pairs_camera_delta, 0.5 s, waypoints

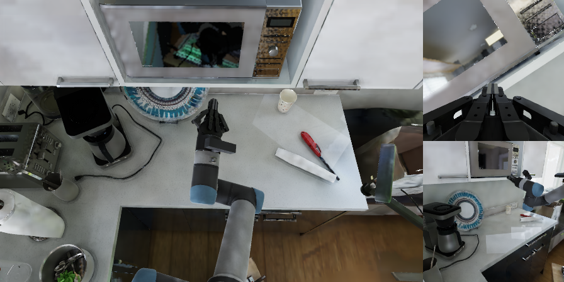R 5 -112 849, 10 -96 26, 83 23 51, 1. Camera 1220, 0 -46 -89

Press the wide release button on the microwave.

position x=+84 y=-47 z=+8 rotation rx=-10.4 ry=-26.1 rz=+3.6 grip=-1
